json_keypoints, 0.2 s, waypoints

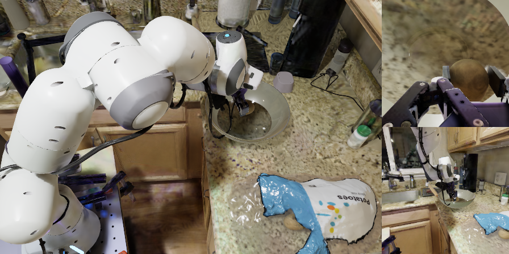R 625 260 48, 23 1 -97, 0 100 1, 53. Camera 251 -358 863, 17 57 -80, 96 -29 0
{"arm": {"points": [597.0, 259.1, 164.9, 625.1, 223.5, 48.0, 624.9, 296.1, 48.4]}}

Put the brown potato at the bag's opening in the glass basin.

{"arm": {"points": [594.8, 257.5, 164.4, 622.2, 241.3, 47.5, 622.2, 274.3, 47.5]}}
